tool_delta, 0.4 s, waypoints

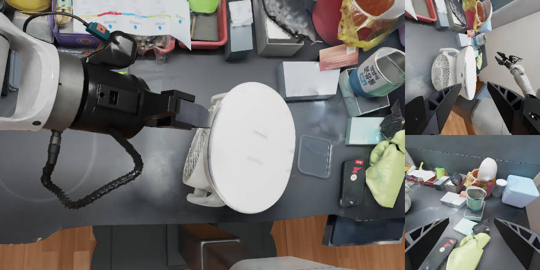R 607 495 116, -33 60 73, 91 0 41, 89. L 58 404 98, 82 57 1, 56 -81 -15, 61. Camera 712, 18 97 19, 98 -18 0

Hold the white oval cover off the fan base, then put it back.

L496500502500499498499
